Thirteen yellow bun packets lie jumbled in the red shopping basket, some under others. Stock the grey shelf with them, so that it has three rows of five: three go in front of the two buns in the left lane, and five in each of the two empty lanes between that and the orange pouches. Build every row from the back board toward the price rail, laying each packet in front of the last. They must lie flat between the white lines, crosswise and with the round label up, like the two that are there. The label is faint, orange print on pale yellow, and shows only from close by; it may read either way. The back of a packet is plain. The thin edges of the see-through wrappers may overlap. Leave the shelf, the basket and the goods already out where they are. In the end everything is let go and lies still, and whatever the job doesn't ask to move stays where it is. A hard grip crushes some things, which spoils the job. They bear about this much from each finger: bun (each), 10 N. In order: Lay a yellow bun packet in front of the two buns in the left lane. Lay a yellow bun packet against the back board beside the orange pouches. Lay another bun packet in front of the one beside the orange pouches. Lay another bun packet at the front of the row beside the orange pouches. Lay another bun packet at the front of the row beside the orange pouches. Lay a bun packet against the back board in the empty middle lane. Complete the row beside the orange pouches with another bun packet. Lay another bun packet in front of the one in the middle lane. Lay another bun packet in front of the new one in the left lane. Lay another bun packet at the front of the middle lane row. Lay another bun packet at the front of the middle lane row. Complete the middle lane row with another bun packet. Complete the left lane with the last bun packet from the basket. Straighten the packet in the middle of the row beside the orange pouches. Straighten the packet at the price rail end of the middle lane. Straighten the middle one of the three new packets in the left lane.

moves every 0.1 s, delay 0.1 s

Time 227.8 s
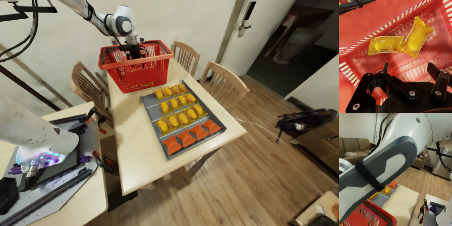C553 R436617452502599489401504515087e390500360

R499506492493513499460
R497509488490518499460
R496512485485525497460
R497515485482529496460
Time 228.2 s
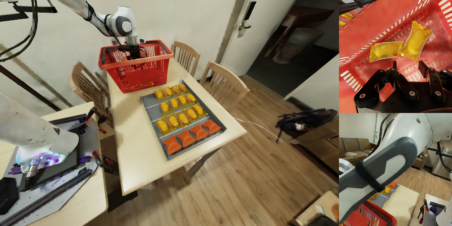C553 R435618448501599483404505526049e389501360

R498518485480532493460
R499520486478534492468
R500524485478533490478
R501526485479531488488
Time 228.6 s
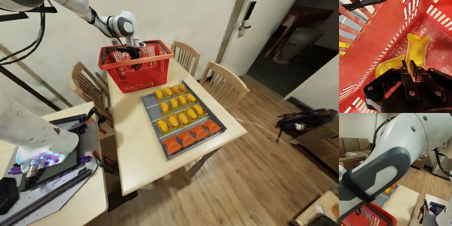C553 R434621441498595467414515549015e388505364

R502534485484523490500
R501539485488516492500
R501537489492510495500
R501530492495506497500
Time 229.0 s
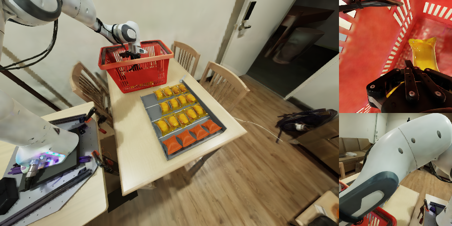C553 R433629435496588453429531564002e388515370

R502524498497504497498
R503521502499503498498
R502521504499503498498
R502523504499503498498
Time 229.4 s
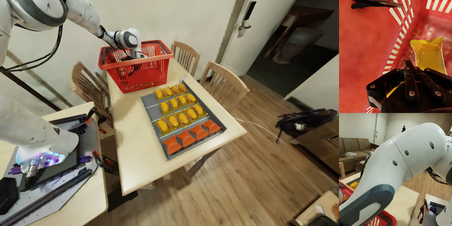C553 R433637431495587450432534565002e388519371

R503519505499503498498
R503514505500502498498
R508509510500502498498
R513506513500502498498
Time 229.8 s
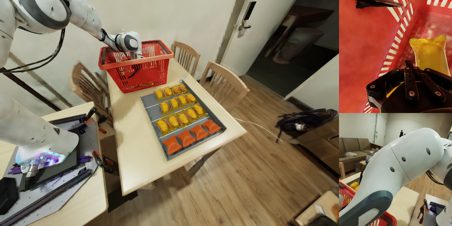C553 R433641431496586450432534565002e388521372

R512505512499502498498
R509506509499503499498
R510506511500502499498
R512505515501502498498
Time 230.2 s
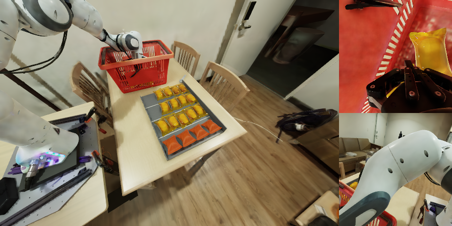C553 R436641434497587451433534566002e389523372

R514505520503502498498
R516505523504502498498
R518506524505502497498
R519508526505501497498
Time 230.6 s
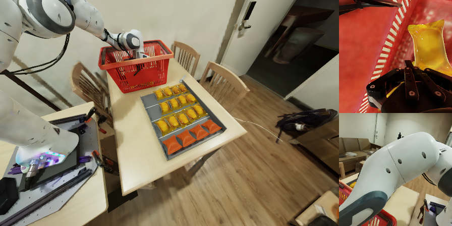C553 R438641437498589454433533567002e390525373

R519509526506501497498
R519510527506501497498
R515511521505501498498
R511511515503501498498
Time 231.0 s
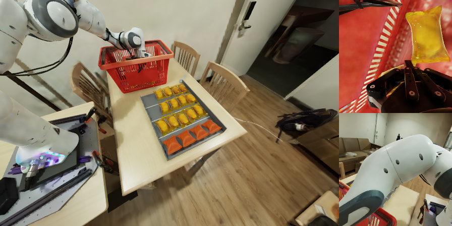C553 R442640444500591459434531568002e391528373

R508505510
R506498508
R505483507
R504469505
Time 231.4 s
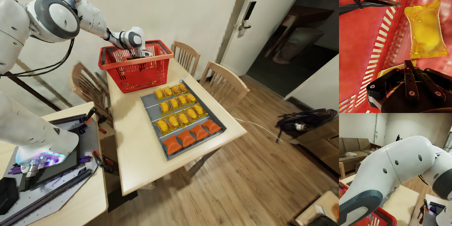C553 R444639446501592461434530569002e392528373

R496458502502493504498
R486451499504486508498
R476455494505478511540
R467463491507473513540
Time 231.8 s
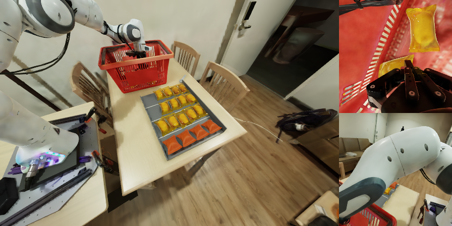C553 R444629449502594466428525565004e391522371

R463469489509470514540
R462472487509468513540
R463472486509468512540
R465471487509469511536
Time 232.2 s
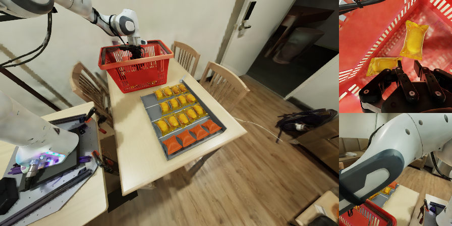C553 R435620450499597475410510542038e388508366

R471473487509472509528
R475475488508476507518
R484483489505484505509
R490490491503491503500
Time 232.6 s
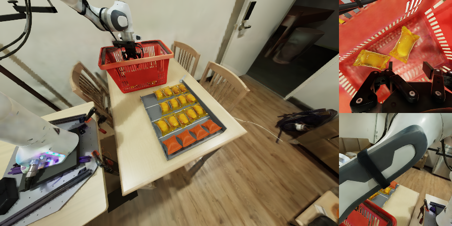C553 R427612449496598483401499517070e387497359

R495496494501495502500
R498500496
R499501498
hold
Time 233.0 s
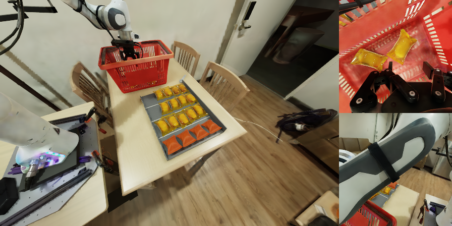C553 R425610447496599484401497512070e386494356

hold
hold
R501498500
hold
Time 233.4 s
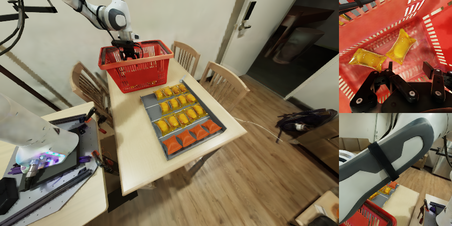C553 R425611447494599485401496511070e387494356

hold
hold
hold
hold
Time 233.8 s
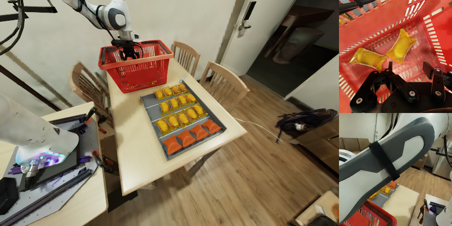C553 R425610447495599484401496510070e387494355

R501505500499504500511
R503510501497508501511
R505521502494515502500
R508532505492521504494
